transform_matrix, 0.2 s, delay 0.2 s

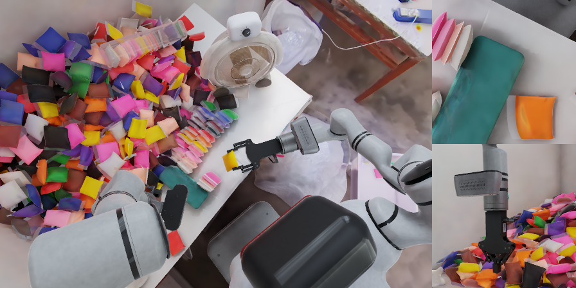R 265 -92 120, 36 93 -9, 93 -36 1, 48. L 299 165 84, 0 0 -100, -63 77 0, 0. Camera 180 42 849, 21 -16 -97, -61 -79 0
right matrix: 0.025 0.934 0.356 0.265 0.090 -0.356 0.930 -0.092 0.996 0.009 -0.093 0.120; gripper: 0.048
left matrix: -0.775 -0.632 0.004 0.299 -0.632 0.775 -0.001 0.165 -0.002 -0.003 -1.000 0.084; gripper: 0.000

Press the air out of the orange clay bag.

right matrix: 0.014 0.957 0.290 0.269 0.230 -0.285 0.931 -0.083 0.973 0.054 -0.224 0.108; gripper: 0.028
left matrix: -0.774 -0.633 -0.002 0.287 -0.633 0.774 -0.003 0.157 0.004 -0.001 -1.000 0.064
